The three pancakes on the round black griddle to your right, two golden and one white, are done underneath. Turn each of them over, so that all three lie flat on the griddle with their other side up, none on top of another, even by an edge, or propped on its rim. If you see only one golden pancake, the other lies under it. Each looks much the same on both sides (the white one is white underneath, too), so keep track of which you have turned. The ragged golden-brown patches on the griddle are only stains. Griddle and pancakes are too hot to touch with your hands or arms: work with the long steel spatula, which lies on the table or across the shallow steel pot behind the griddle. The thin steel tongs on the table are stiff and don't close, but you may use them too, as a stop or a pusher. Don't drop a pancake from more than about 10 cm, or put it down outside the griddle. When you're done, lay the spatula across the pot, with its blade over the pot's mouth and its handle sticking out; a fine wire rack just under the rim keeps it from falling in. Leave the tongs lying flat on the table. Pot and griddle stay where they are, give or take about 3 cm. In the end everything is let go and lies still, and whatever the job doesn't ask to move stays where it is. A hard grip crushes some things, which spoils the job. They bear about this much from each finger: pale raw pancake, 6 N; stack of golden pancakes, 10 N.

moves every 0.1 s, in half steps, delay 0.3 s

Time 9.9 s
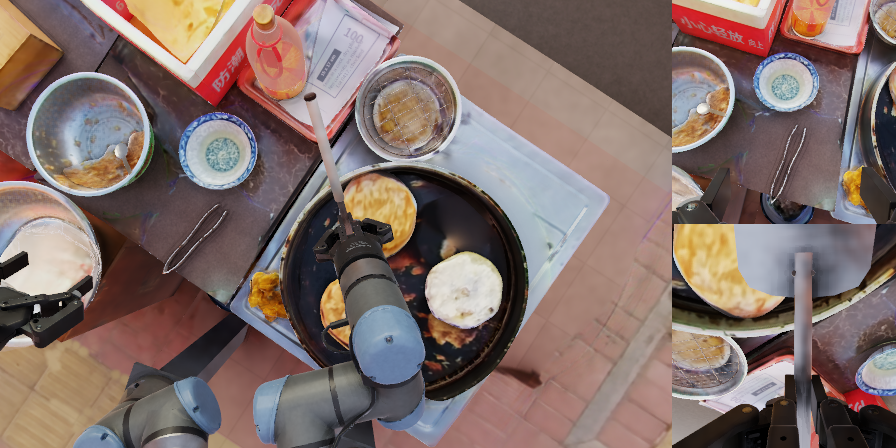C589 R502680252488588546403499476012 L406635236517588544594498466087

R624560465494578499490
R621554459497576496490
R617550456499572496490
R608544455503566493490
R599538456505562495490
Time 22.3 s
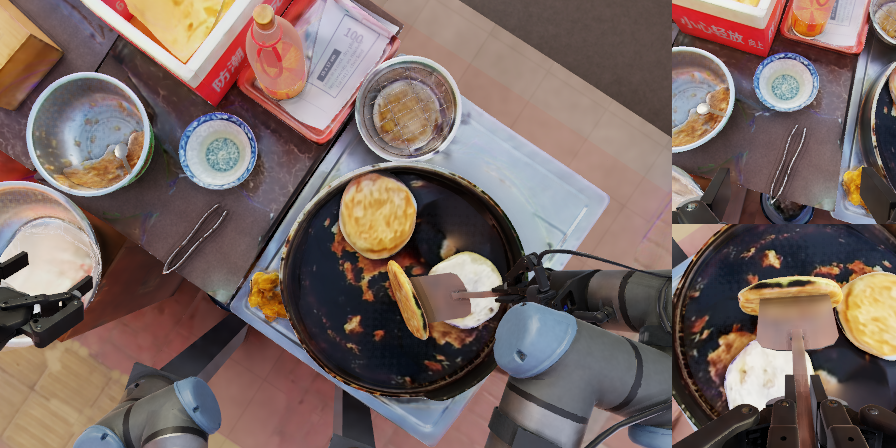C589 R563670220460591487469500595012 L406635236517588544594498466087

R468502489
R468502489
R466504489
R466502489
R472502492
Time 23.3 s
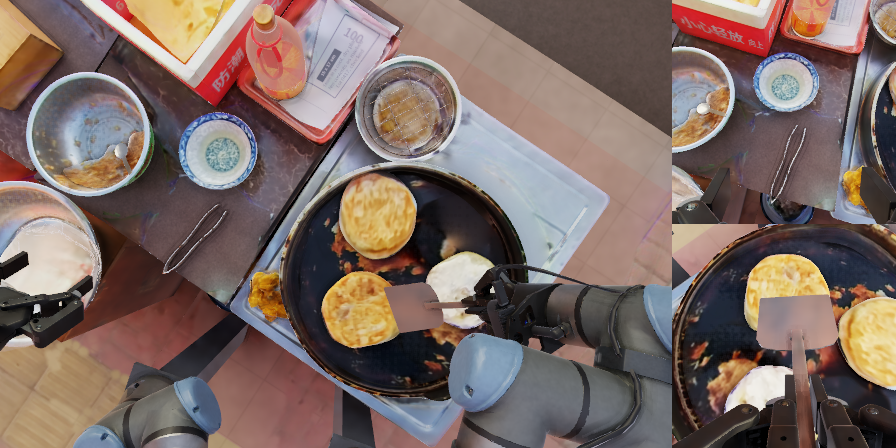C589 R551671215460591487469500595012 L406635236517588544594498466087

R476504492
R479504493
R481502495
R474476492
R466450487
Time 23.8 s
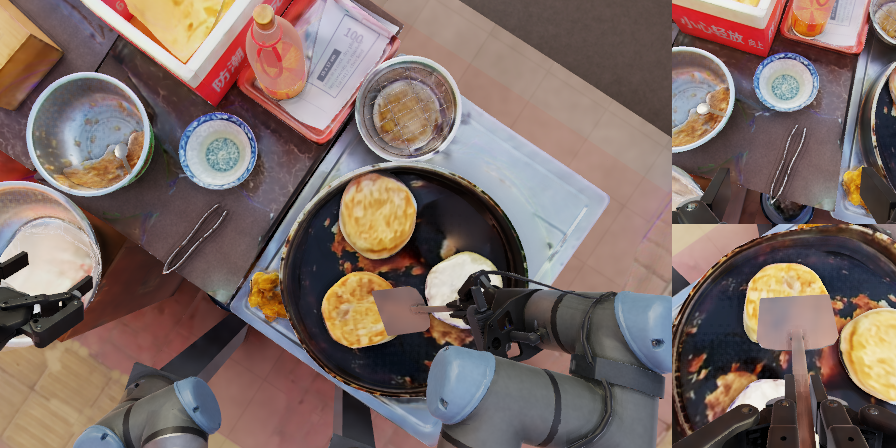C589 R545672213460591487469500595012 L406635236517588544594498466087

R472456490
R487478496
hold
hold
R498500500
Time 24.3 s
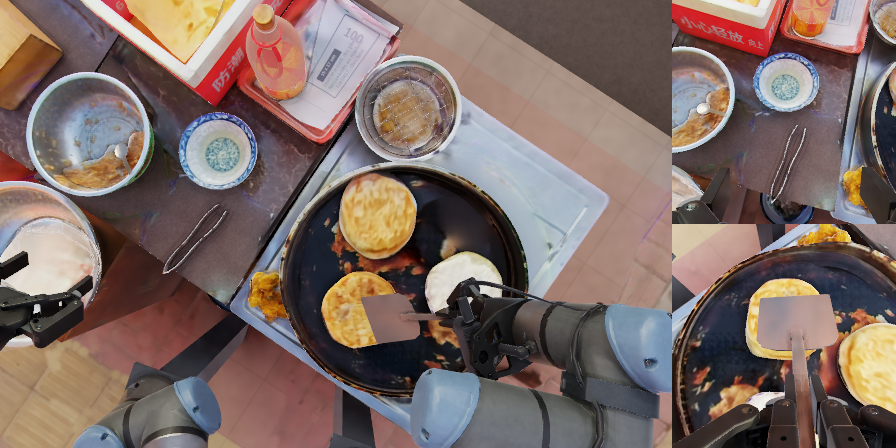C589 R540667211460591487469500595012 L406635236517588544594498466087

R496502501502492500490
R492506501504484497490
R488512500507472495490
R486518500509466495490
R482520499511456494490
R480522499513450492490
R478526499513442492490
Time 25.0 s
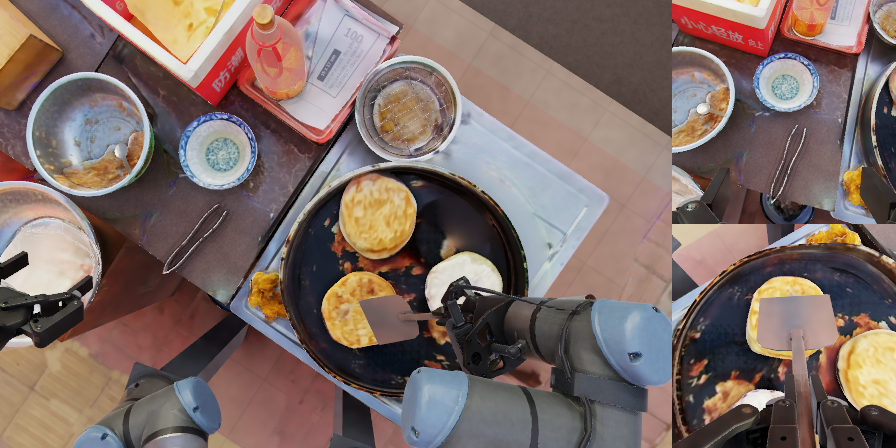C589 R538668211463592486459498591012 L406635236517588544594498466087

R478528499513438492490
R476528500513432492490
R474528500513428490490
R474528502513422490490
R474530502513420490490
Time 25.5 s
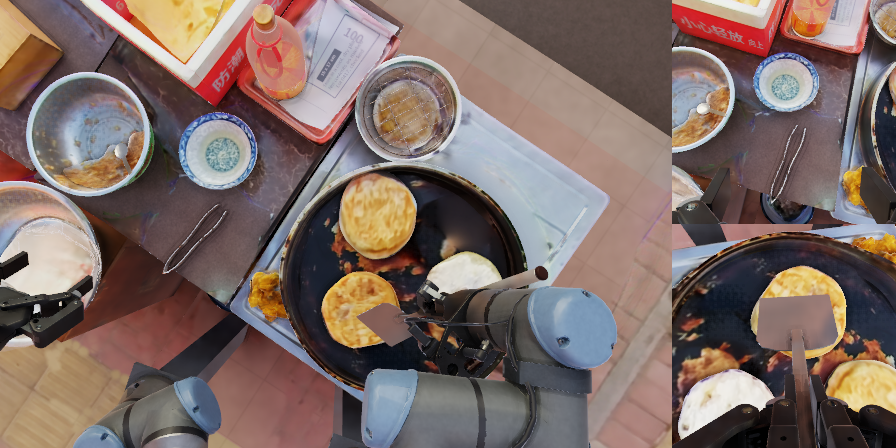C589 R534673211475595482425493565012 L406635236517588544594498466087

R472528502511416492490
R472526504509416491490
R473524506507414491490
R475524506504416489490
R474522504502416490490
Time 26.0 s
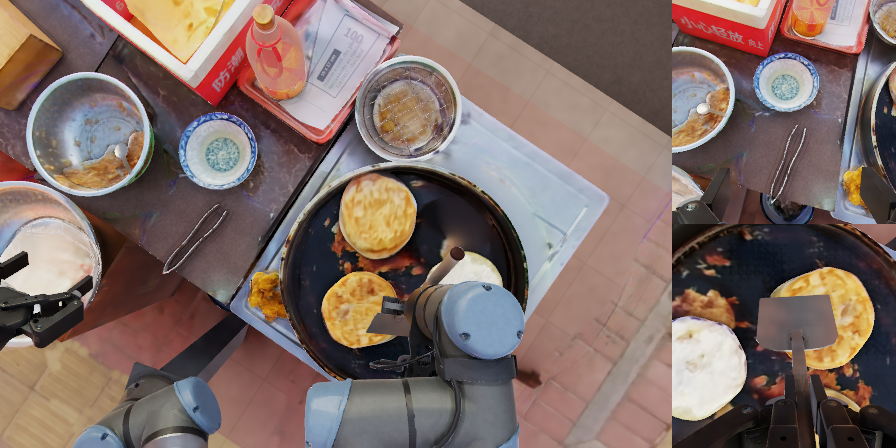C589 R528680211494598481401496509012 L406635236517588544594498466087

R475520506502418488490
R475518506500420488490
R475516508500424488490
R477512508498428488490
R479510507496432488490
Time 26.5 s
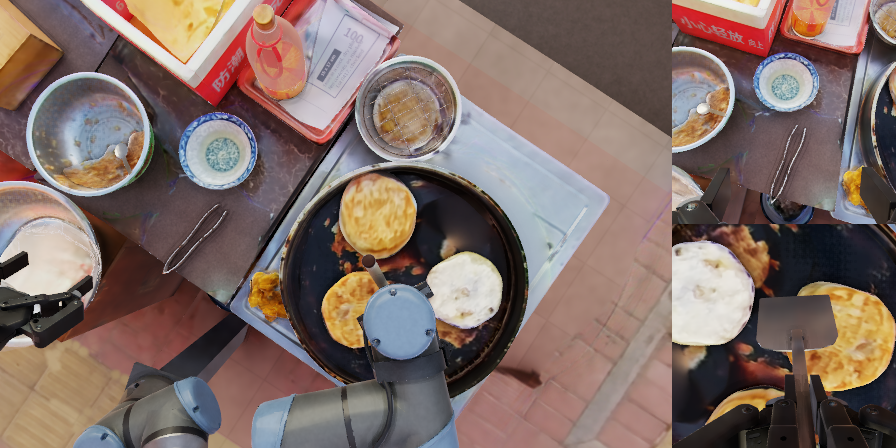C589 R522685213513598487416504446012 L406635236517588544594498466087

R481508507496438488490
R481508507496444488490
R483506507496452490490
R485504506496458490490
R488504504497466492490
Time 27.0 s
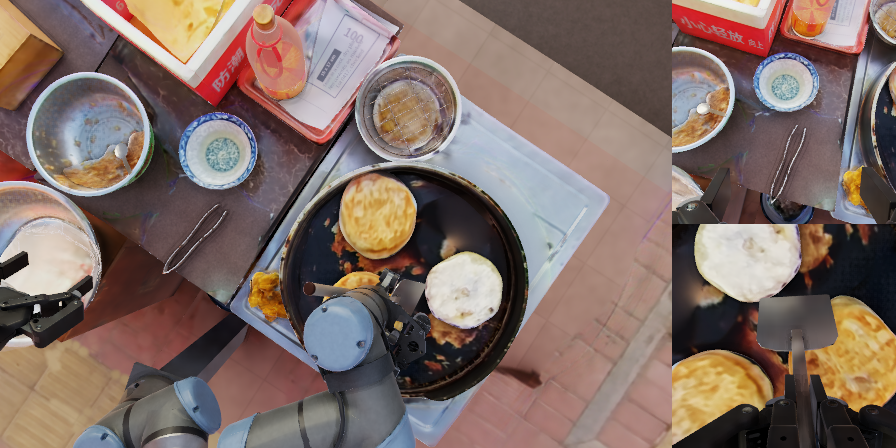C589 R517688215527596495456508411012 L406635236517588544594498466087

R492502503499476494490
R496502503499486496490
R498500502500494498490
hold
hold
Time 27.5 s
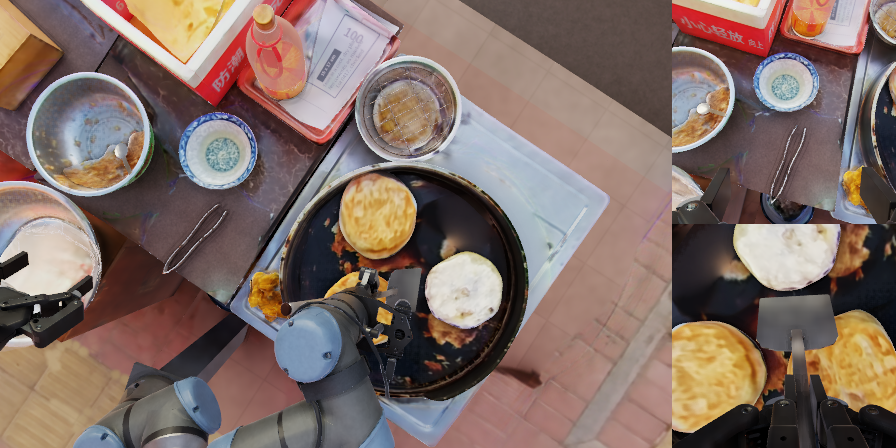C589 R514689216533594501483508402012 L406635236517588544594498466087

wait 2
R502512500
R504524499
R506534501
R508534501
R508528501
R508528499
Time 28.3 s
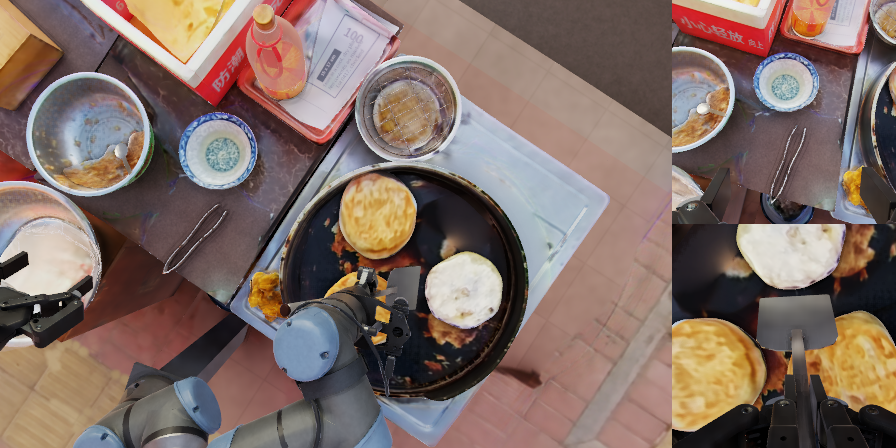C589 R514692216533594502485508401012 L406635236517588544594498466087

R506530501
R508534501
R508534501
R508528501
R502528500498500488490
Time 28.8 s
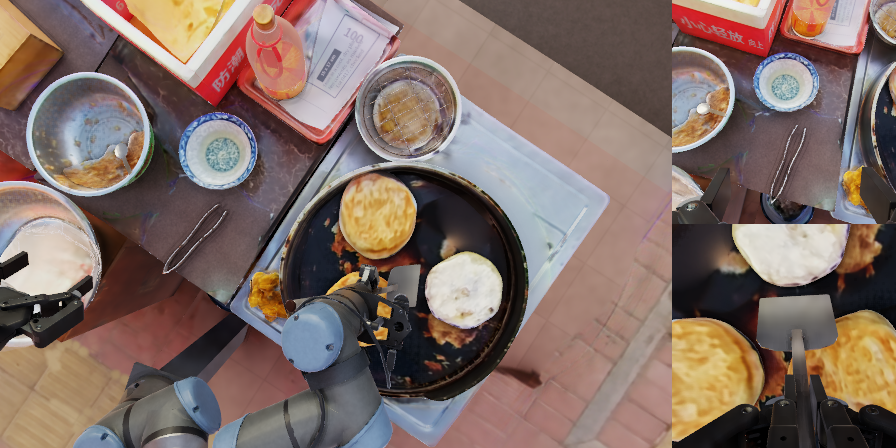C589 R515698216533594502485508401012 L406635236517588544594498466087

R498528502498502476490
R496524499497502478490
R498522500497502480490
R500524500497500478490
R498524502499500478490
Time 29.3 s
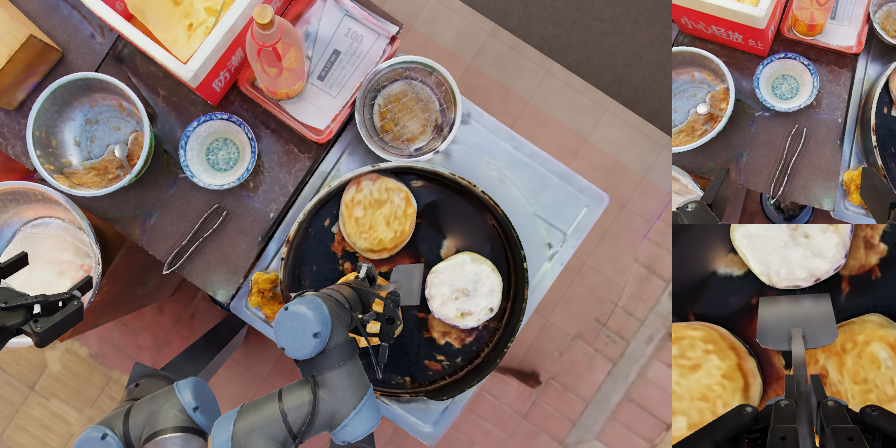C589 R516704216541591501485508402012 L406635236517588544594498466087

R500524502499500478490
R504526499497502478490
R504528499497502478490
R510522500497502480490
R516522500499500482490
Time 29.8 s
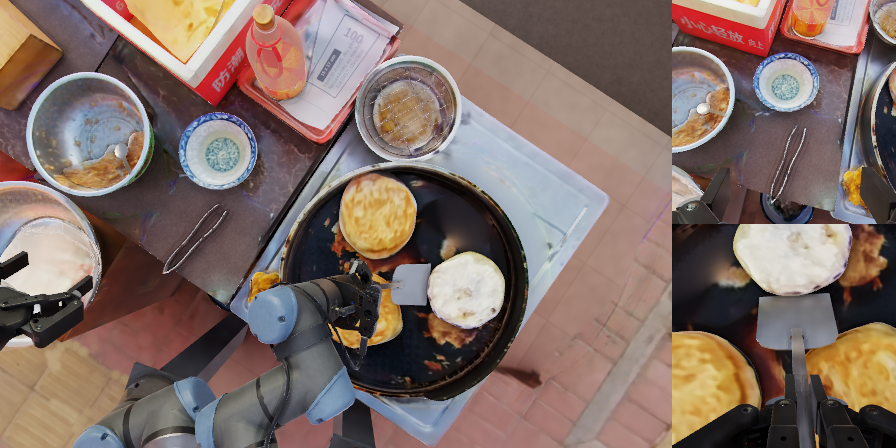C589 R515709217555584499485509401012 L406635236517588544594498466087

R524524498497500480490
R526524496499500480490
R520518497498502484490
R520516497498500484490
R524514496498500486490
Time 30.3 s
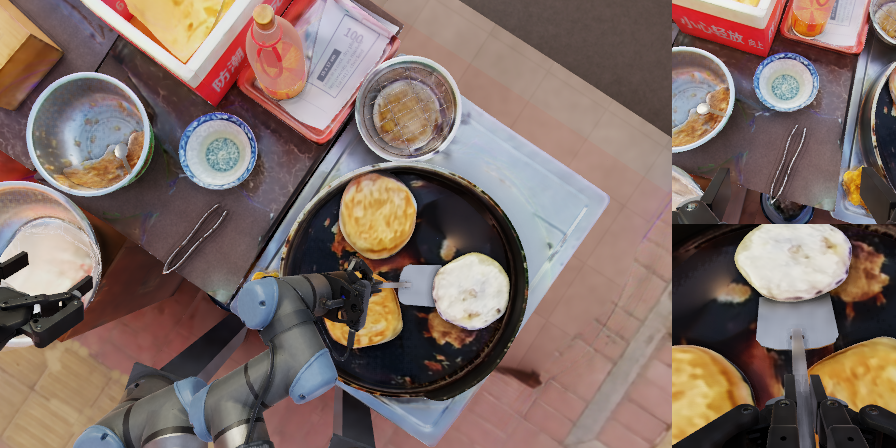C589 R518714217567574497486509401012 L406635236517588544594498466087

R532516497498500484490
R526512496498502488490
R520506497497502478490
R512496498497502468490
R518498499498500474490
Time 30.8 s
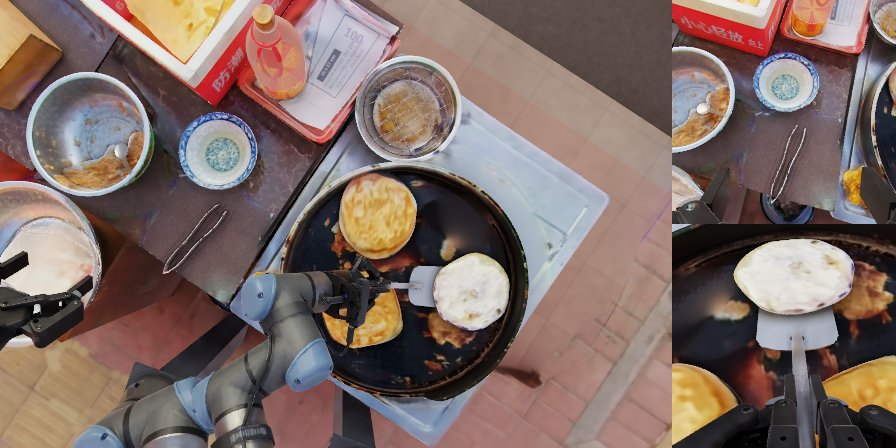C589 R523718216575566496487509401012 L406635236517588544594498466087

R526502498500500488490
R534506497
R534504497
R524502496
R524502496
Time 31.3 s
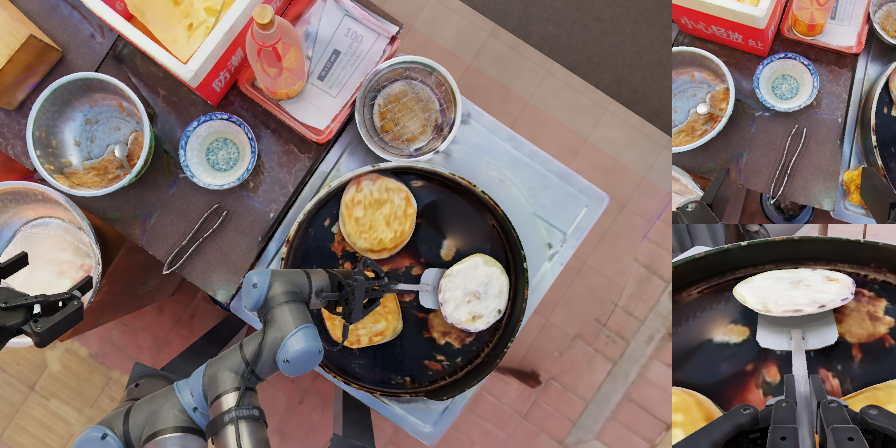C589 R528718216584554494487510401012 L406635236517588544594498466087

R528504496
R536508496499500496490
R536508496
R532508497
R508506499499500496490
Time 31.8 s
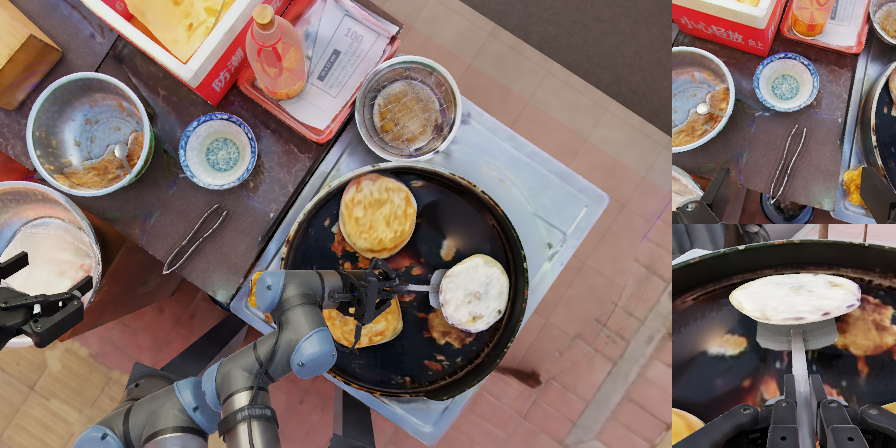C589 R534719215584553494487510401012 L406635236517588544594498466087

R486504500
R472502502499500494490
R474504502
R482502503
R478466501
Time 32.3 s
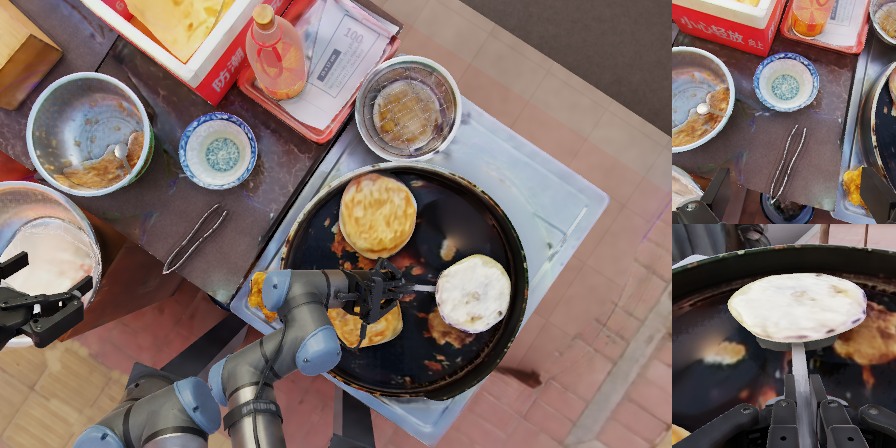C589 R536721215586551494488510401012 L406635236517588544594498466087

R472428500
R476436500
R490472500
hold
hold
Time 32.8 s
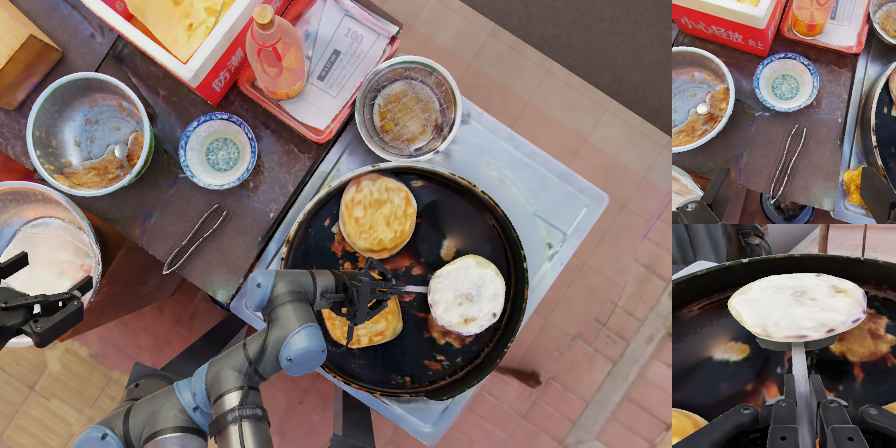C589 R530714215587550494488509401012 L406635236517588544594498466087

hold
R499500504500502500490
R492498513500506500490
R484496529500512502490
R476492544503520504490
R473492559503526506490
R470492569503530508490
R471492575503534508490
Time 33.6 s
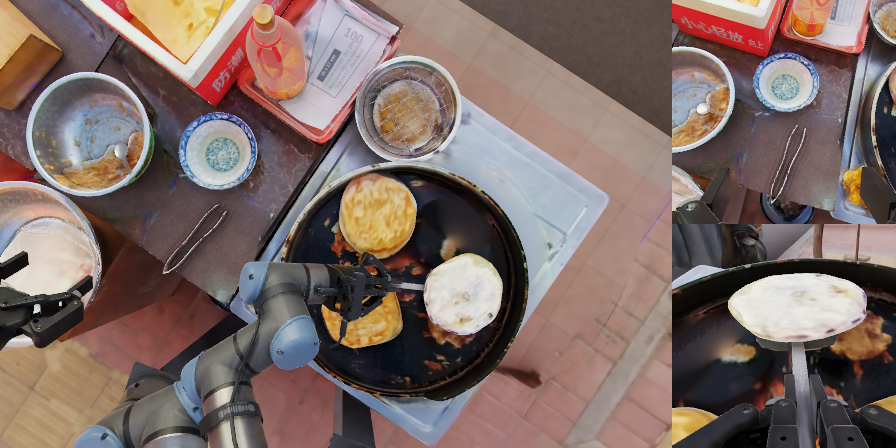C589 R528712218586550490483510402012 L406635236517588544594498466087

R472492579505538507490
R474492581505540505490
R480494580505540507490
R486496577503540506490
R491498570503540506490
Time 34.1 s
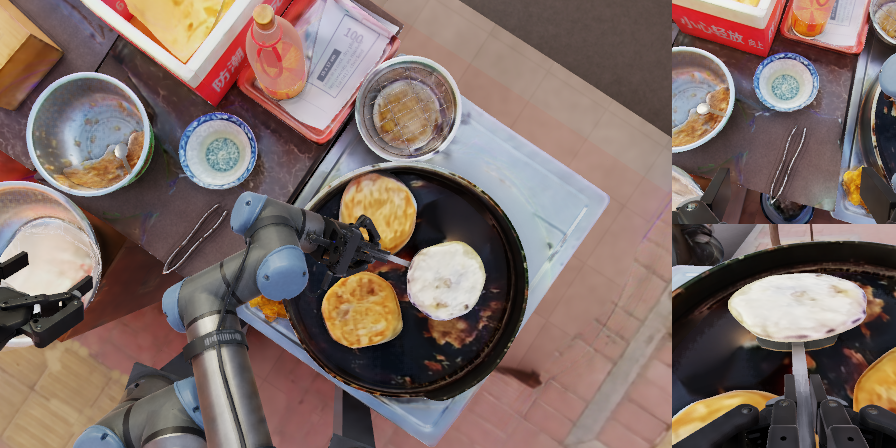C589 R521710235578556471459511410012 L406635236517588544594498466087

R495500561503538504490
R500500553503536504490
R502502542503530504490
R503502534502526502490
R504502524500518502490
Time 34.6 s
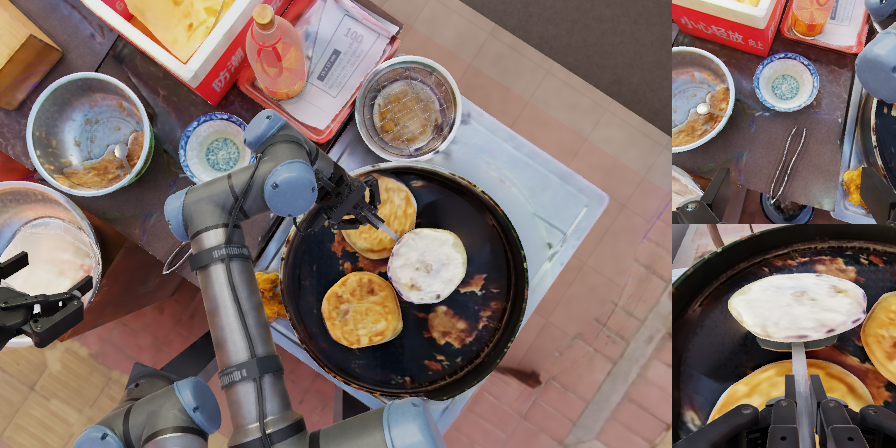C589 R518709251564560451433512427012 L406635236517588544594498466087

R504502514500512500490
R503502506
hold
hold
hold
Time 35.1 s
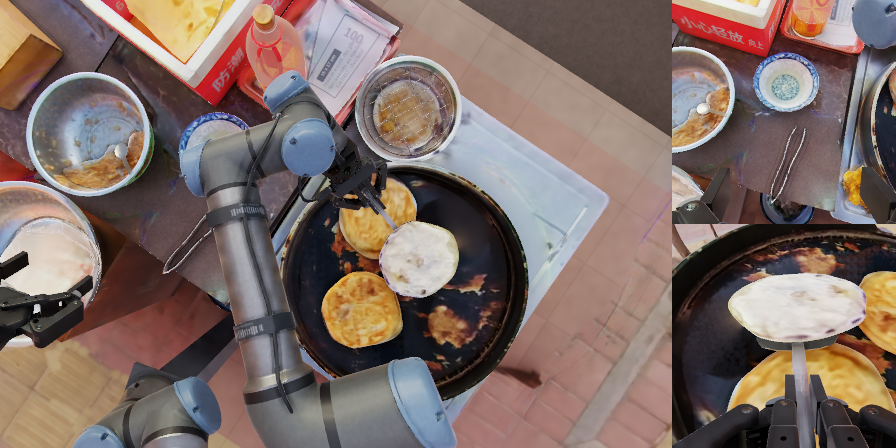C589 R518709257554561443422511438012 L406635236517588544594498466087

hold
R493500509505500505490
R487502518512500510490
R480502527516500514490
R480500527516500514490
R483498521512500510490
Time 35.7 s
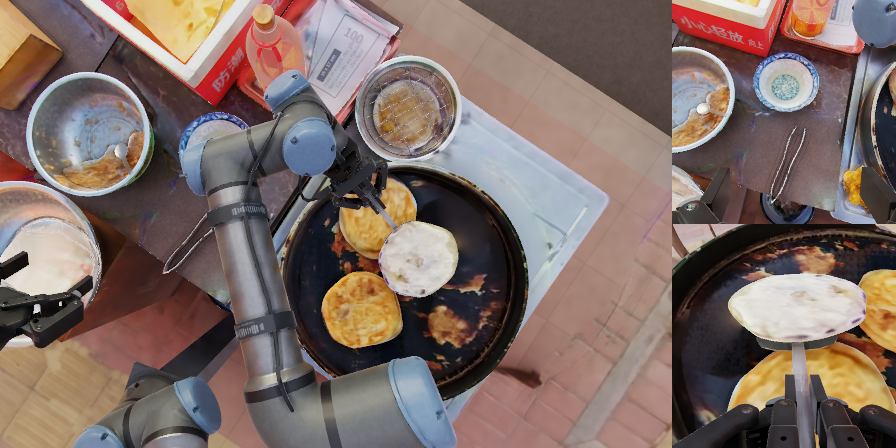C589 R518709258553563443422511439012 L406635236517588544594498466087

R495470505518498513490
R504444489525498518490
R506422485530498524490
R502424490528498522490
R494426501523498519490
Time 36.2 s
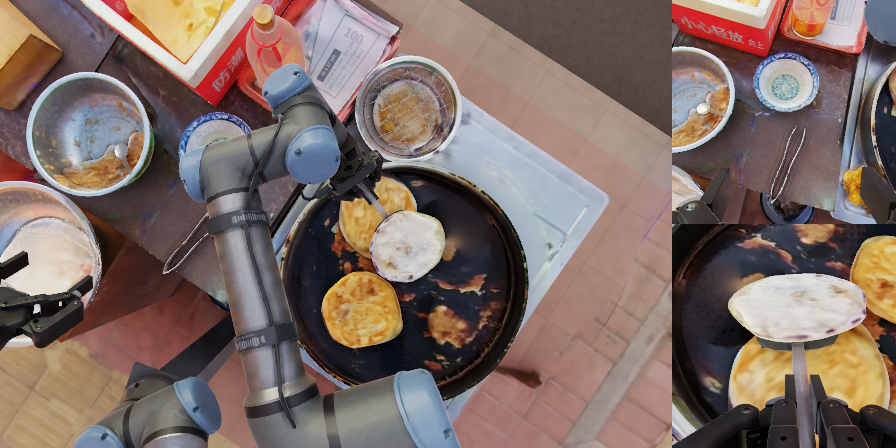C589 R515708262546575452421511440012 L406635236517588544594498466087

R489426508521498515490
R484426515512500510490
R484424515505500503490
R496434501
R506450485
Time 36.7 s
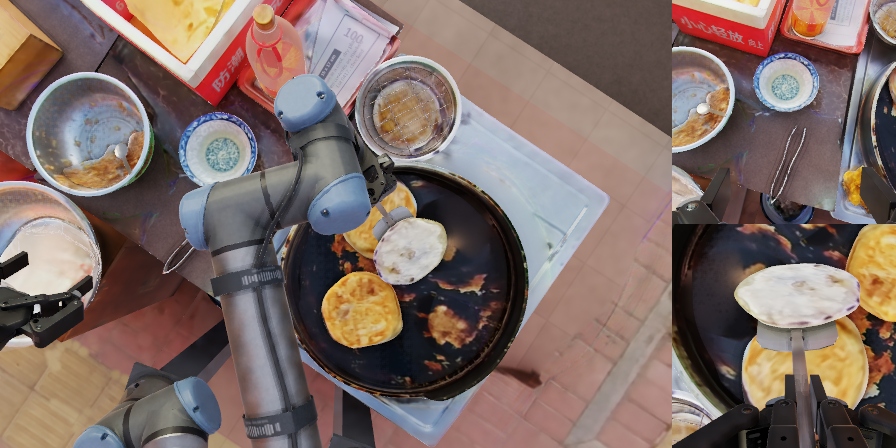C589 R514692261535588468420510441012 L406635236517588544594498466087

R519460469
R528458461
R540452447
R547446436
R552442429
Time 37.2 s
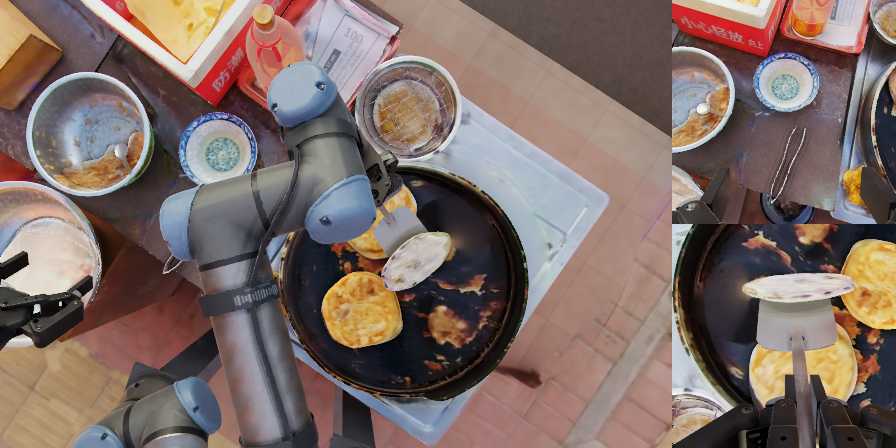C589 R514679259534589468420510441012 L406635236517588544594498466087

R550444432
R540464447
R529484463
R522500472
R522502474
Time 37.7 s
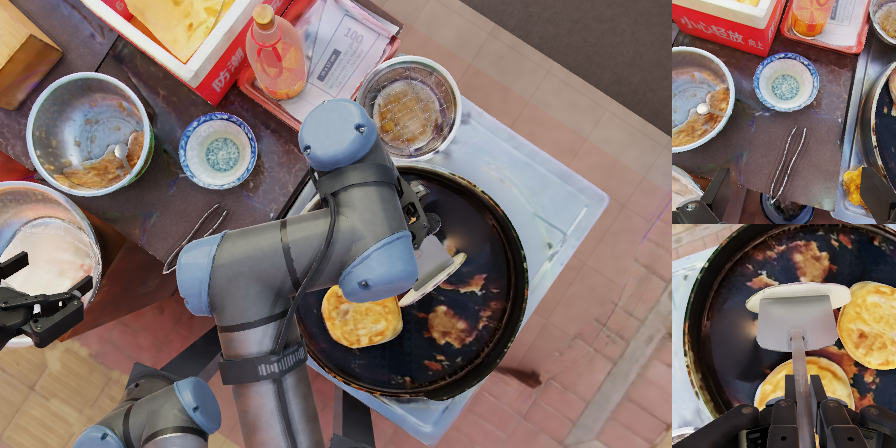C589 R525668245534589468420510441012 L406635236517588544594498466087

R522500474
R522500474
R517500479
R519502479
R517502479
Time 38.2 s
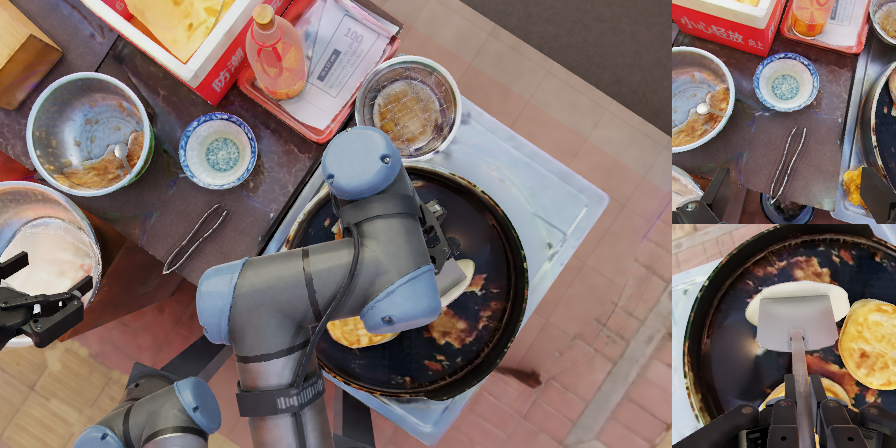C589 R530668239534588468420510441012 L406635236517588544594498466087

R520504475
R519504477
R519504479
R515502481
R514502484
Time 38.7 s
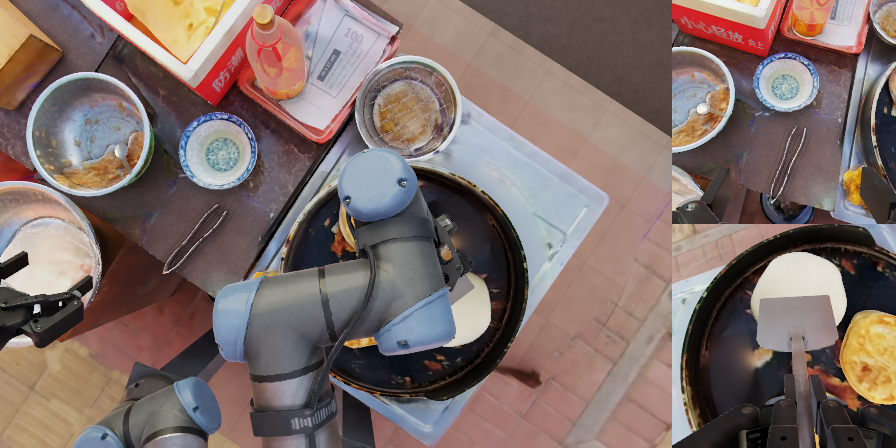C589 R534669234534588468420510441012 L406635236517588544594498466087

R512500486
R515474479
R518448473
R515454477
R507478491
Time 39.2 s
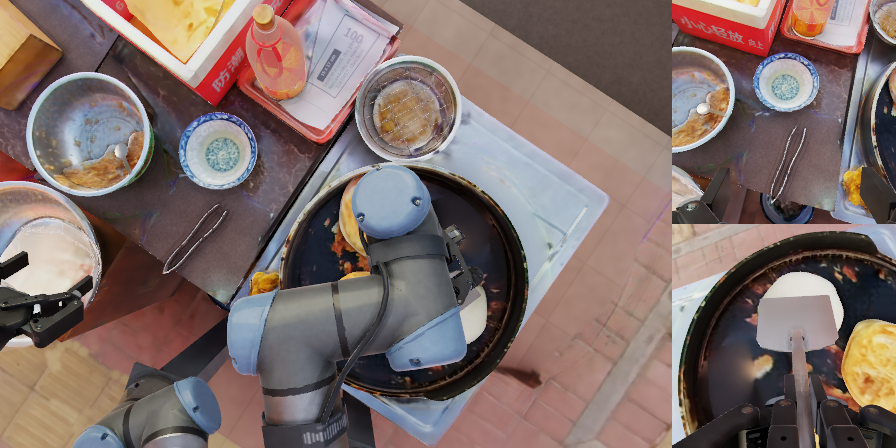C589 R537669230534589468420510441012 L406635236517588544594498466087

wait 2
R502500500502502502490
R502502498504512501490
R503506493509524503490
R505510491510538502490
R507514491515550504490
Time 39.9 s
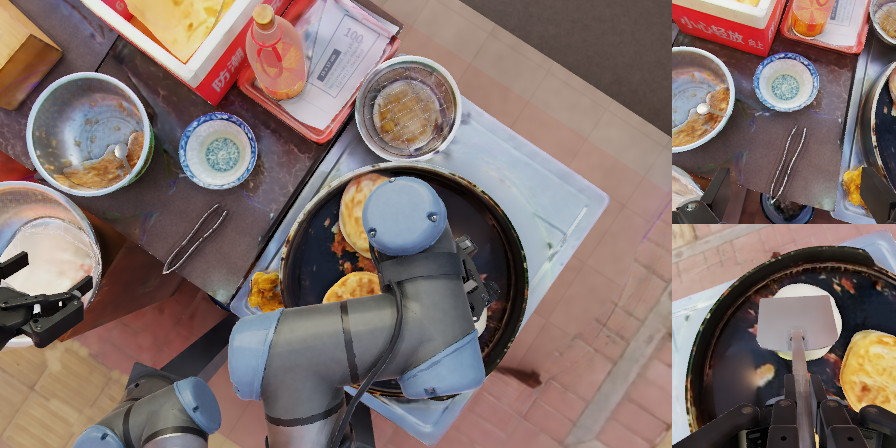C589 R539663227533589469419510442012 L406635236517588544594498466087

R509516491515560504490
R508518489515570504490
R508514489515576504490
R509514491513580504490
R509512493511582506490
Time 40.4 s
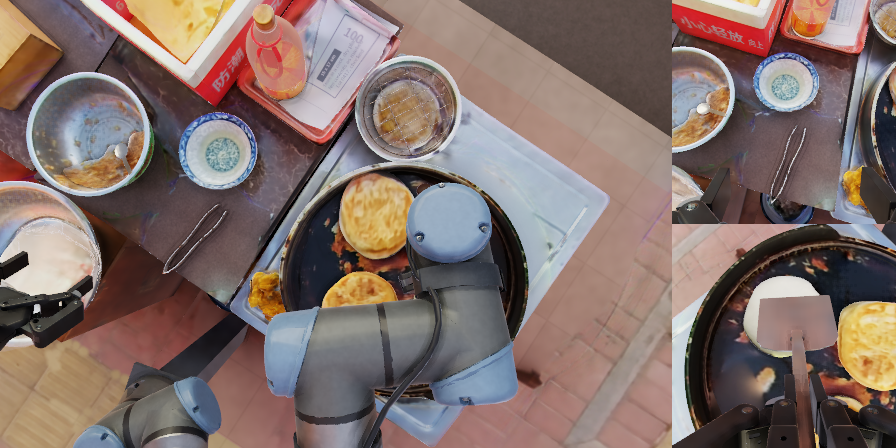C589 R541666225520593468404512474012 L406635236517588544594498466087

R509510495509584507490
R510508496507584507490
R510504498505580507490
R510502500503574508490
R510500500501566508490
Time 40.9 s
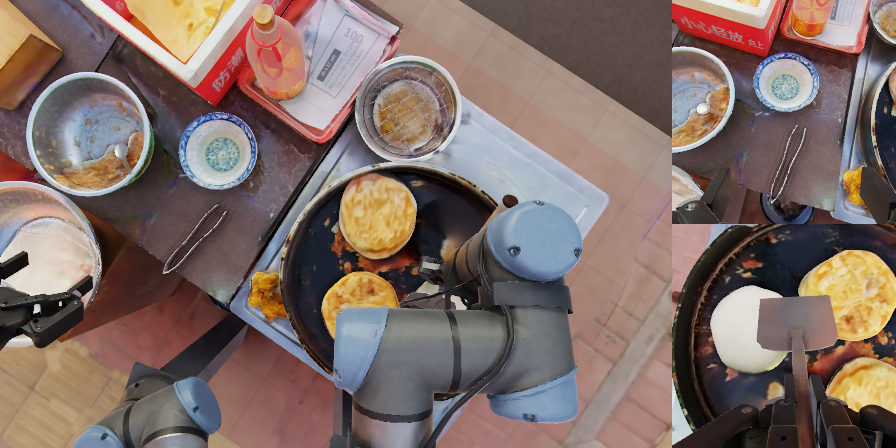C589 R543669223496596471407508537012 L406635236517588544594498466087

R509496503499558506490
R508496501497548507490
R504496501499536506490
R504498501499522504490
R500500502500510502490
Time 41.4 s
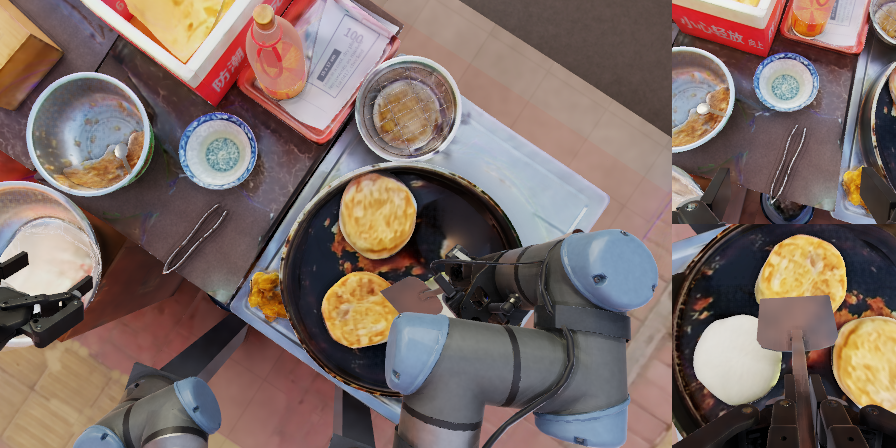C589 R545669223477595480442503582012 L406635236517588544594498466087

hold
hold
hold
hold
R500502500
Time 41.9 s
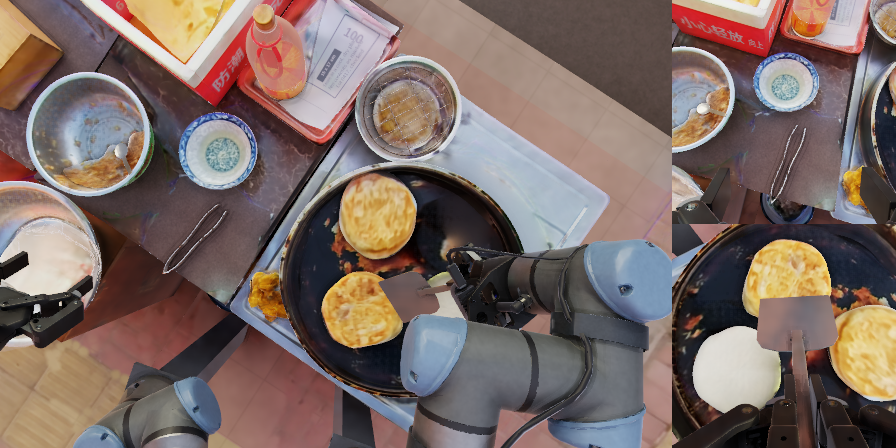C589 R545669223473595482450502587012 L406635236517588544594498466087

R500504498500506498490
R500508498499512496490
R497510496499518494490
R497512496501522492490
R495516493501530492490
R495518491502536490490
R495520491502540490490
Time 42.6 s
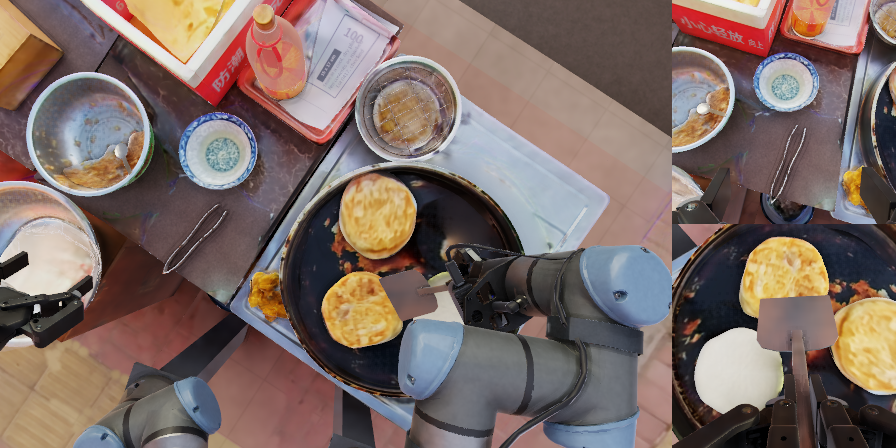C589 R545670223474595484457503590012 L406635236517588544594498466087

R494522489502542490490
R494524487503546491490
R494526485503550491490
R494526485505554491490
R493528483505556493490
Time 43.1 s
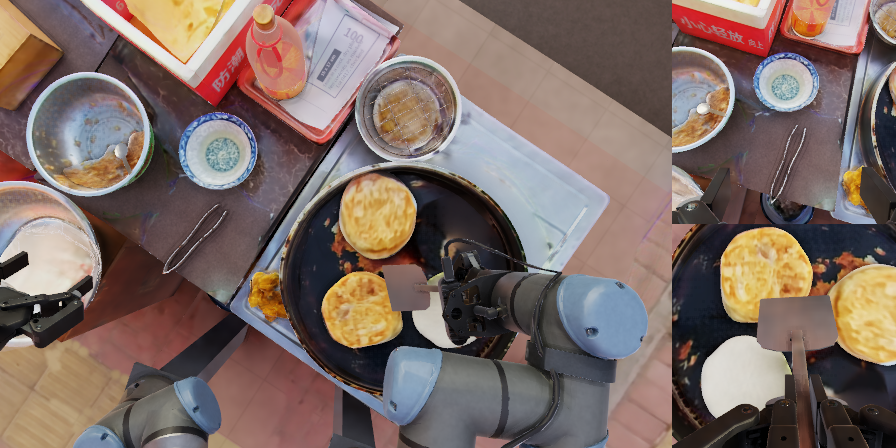C589 R544675221478597493486504599012 L406635236517588544594498466087

R491528481505556495490
R493528479506556497490
R492528477506556497490
R492526477508556499490
R492526477508554501490
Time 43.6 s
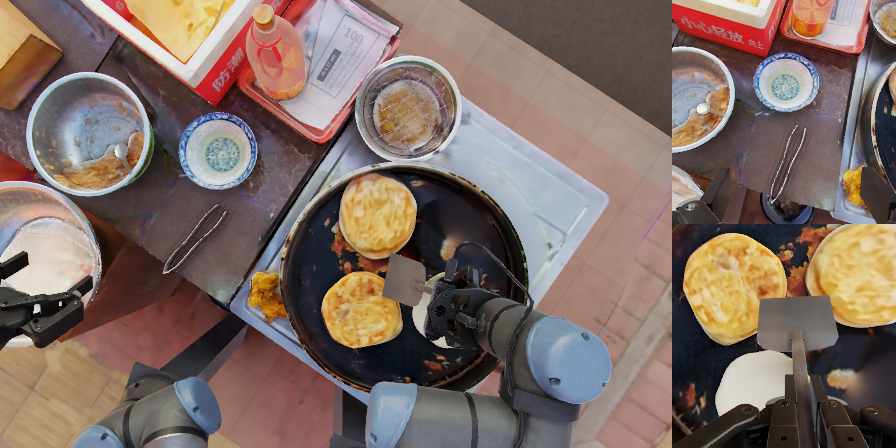C589 R543681217483598505529501596012 L406635236517588544594498466087

R492526477509552503490
R494524475509550505490
R494522477509548505490
R494520477507544505490
R495520481507540505490
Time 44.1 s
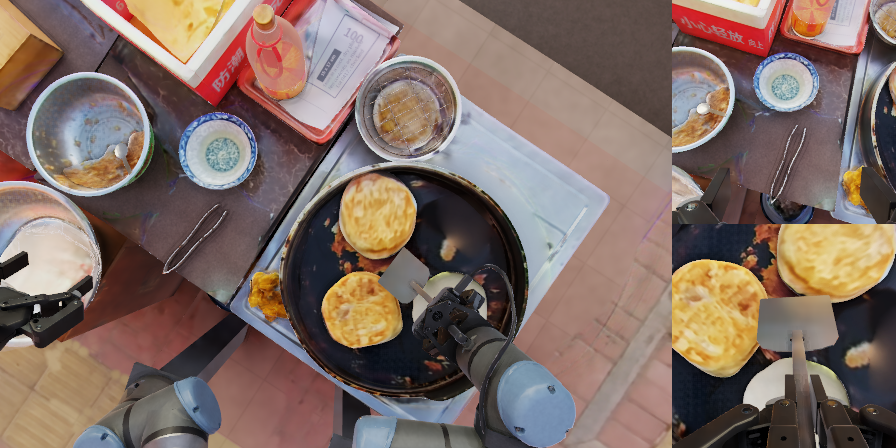C589 R541688211487598518569496572012 L406635236517588544594498466087

R495516483507536505490
R496514484507530505490
R496510486505524505490
R496508490503516504490
R499504494502510502490
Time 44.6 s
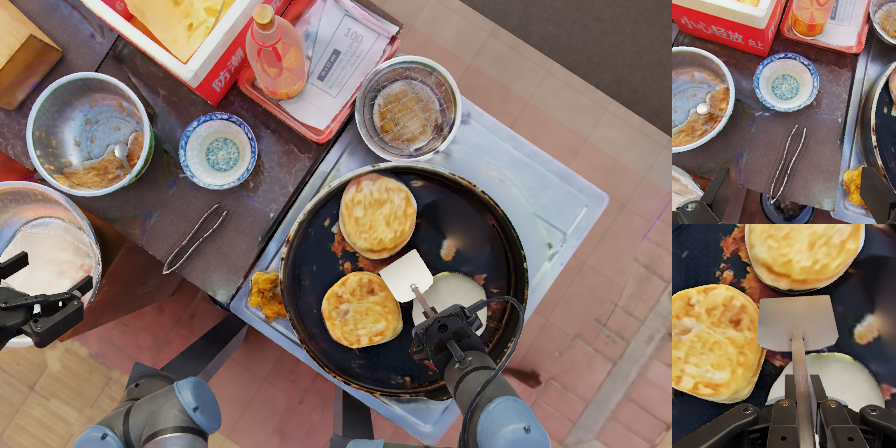C589 R540691206490596526587495549012 L406635236517588544594498466087

hold
hold
hold
hold
hold
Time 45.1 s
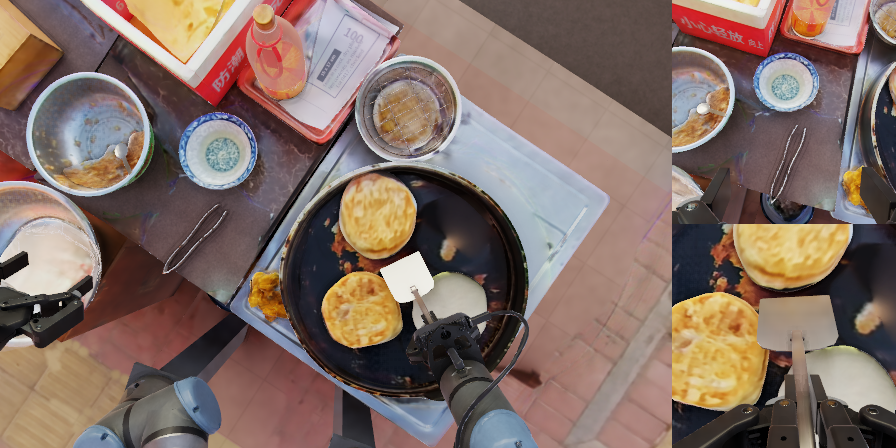C589 R540693205491595529591496540012 L406635236517588544594498466087

R498512502
R499524504
R499534506
R499534506
R499536504498500502490
R499536504
R502532498509500507490
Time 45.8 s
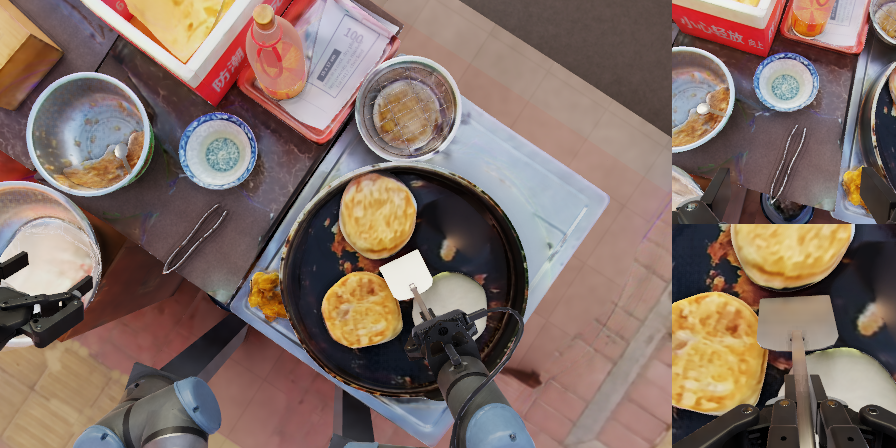C589 R540697206491595530591496540012 L406635236517588544594498466087

R507528491518500509490
R506522487518500509490
R507520491517500507490
R505524491520500509490
R507522491518500509490
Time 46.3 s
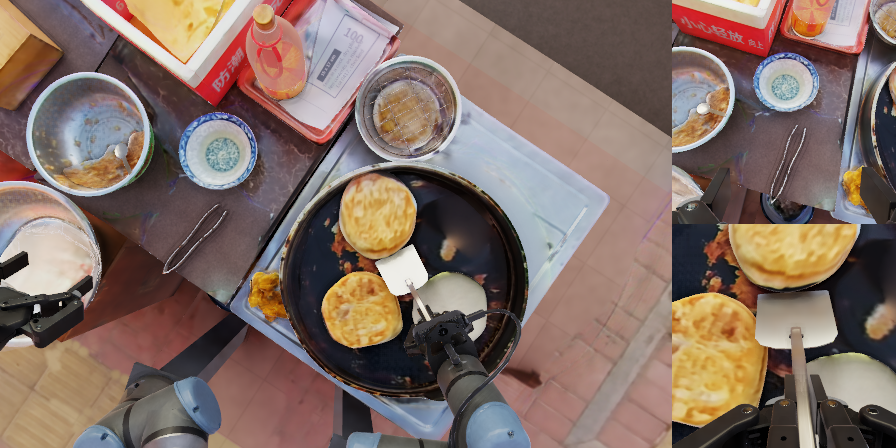C589 R540703205487593535591498540012 L406635236517588544594498466087

R502524498518498509490
R499526506520498509490
R499524506518498509490
R499524506516500510490
R497524509518498509490
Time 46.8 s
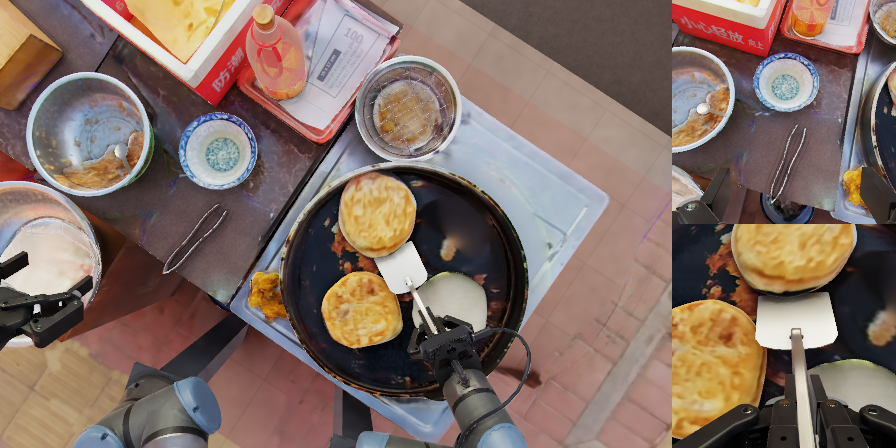C589 R541708204481586548591498541012 L406635236517588544594498466087

R497528509518500509490
R496524511518498509490
R496524511518500509490
R494528515520498509490
R494530515520500511490
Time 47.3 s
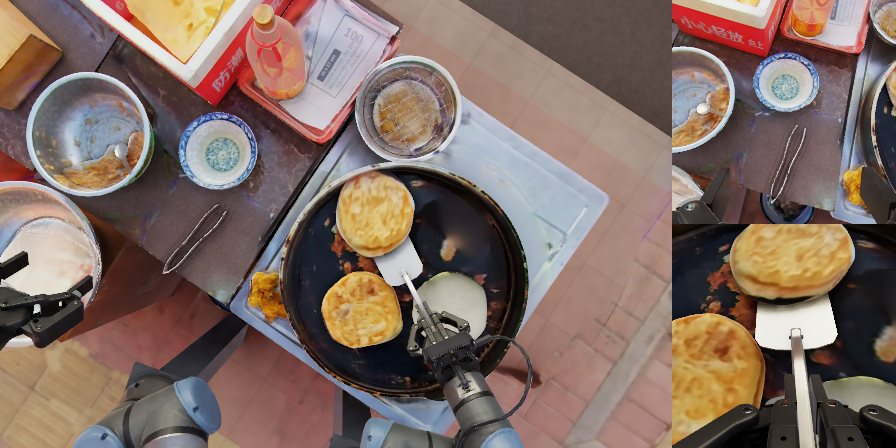C589 R540713206474576559591498541012 L406635236517588544594498466087

R496520511513500506490
R497506505518500509490
R497490505524498512490
R492496513522498513490
R489502522509498507490
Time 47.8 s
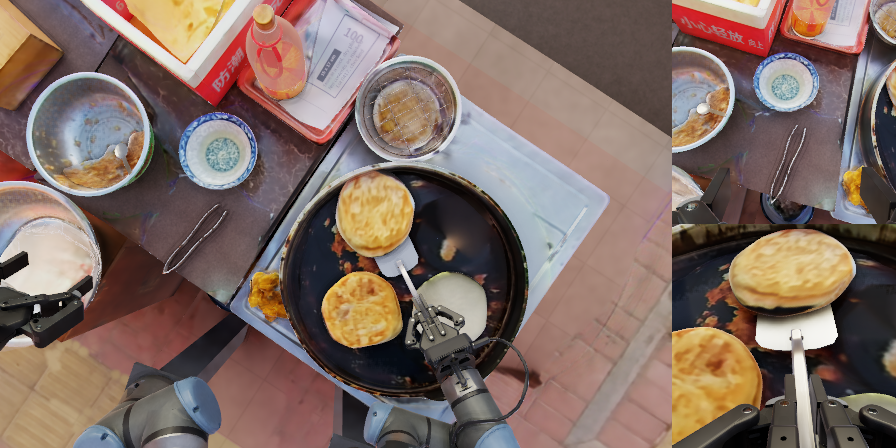C589 R539718209469565569591499542012 L406635236517588544594498466087

R486506530
R486506530
R485506531
R491504522
R491506522
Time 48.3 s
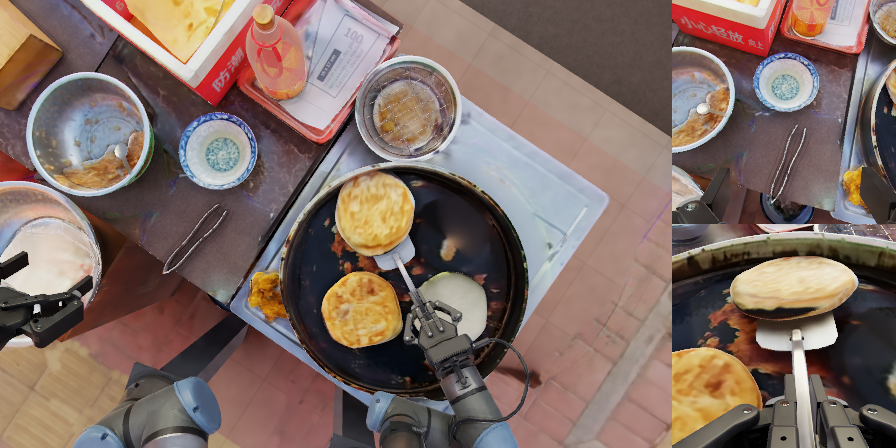C589 R537718213465556575590499543012 L406635236517588544594498466087

R491508522502500500490
R486510528504500501490
R486512528
R486512528504500501490
R497508507
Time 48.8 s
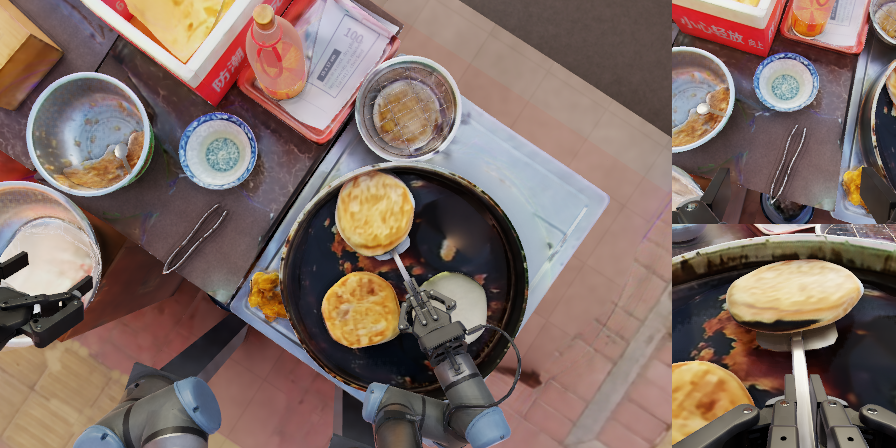C589 R534719219465556575590499543012 L406635236517588544594498466087

R506504487504500501490
R514502474
R512502476505500503490
R510500484
R507466479
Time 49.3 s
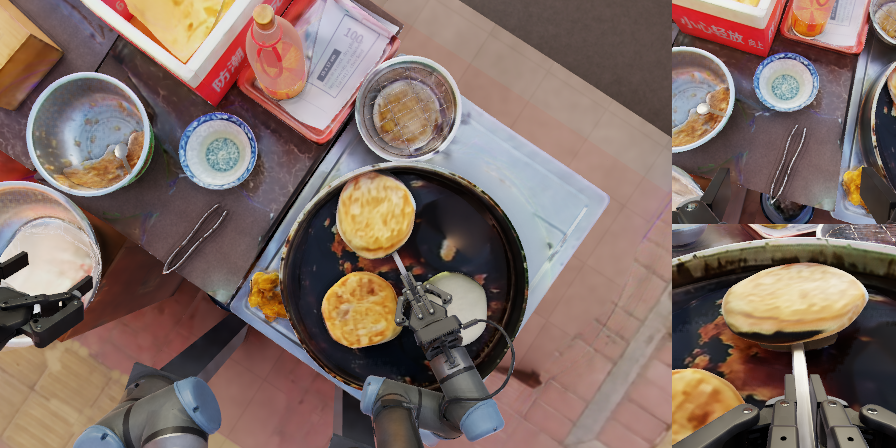C589 R534721220464553577590499543012 L406635236517588544594498466087

R508428474
R507434477
R505470491
hold
hold
